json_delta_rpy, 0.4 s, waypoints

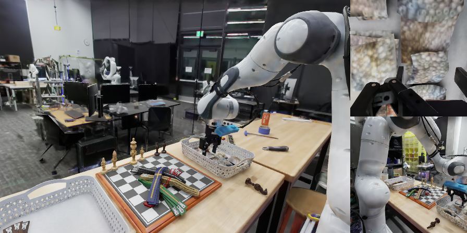R 518 -206 47, 1 0 -100, 11 99 0, 69. Camera 58 498 443, 70 -67 -24, -68 -73 6

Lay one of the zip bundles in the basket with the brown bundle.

{"arm": {"position": {"x": -0.3, "y": -2.2, "z": 2.0}, "rotation": {"roll": -0.1, "pitch": 0.3, "yaw": 0.0}, "grip": 0.82}}
